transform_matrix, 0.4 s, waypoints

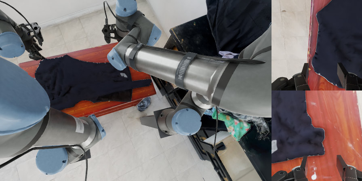R 465 -90 99, 3 3 -100, 99 -15 3, 50. L 519 351 96, 3 -2 -100, -98 -18 -2, 50. Camera 77 -1 769, 20 -16 -97, -23 -97 11
right matrix: 0.151 0.988 0.030 0.465 0.988 -0.152 0.030 -0.090 0.034 0.025 -0.999 0.099; gripper: 0.050
left matrix: 0.176 -0.984 0.028 0.519 -0.984 -0.177 -0.023 0.351 0.028 -0.024 -0.999 0.096; gripper: 0.050

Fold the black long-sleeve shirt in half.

right matrix: 0.036 0.999 -0.004 0.467 0.999 -0.036 -0.003 -0.083 -0.003 -0.004 -1.000 0.075; gripper: 0.051
left matrix: 0.060 -0.998 -0.004 0.524 -0.998 -0.060 0.002 0.352 -0.002 0.004 -1.000 0.072
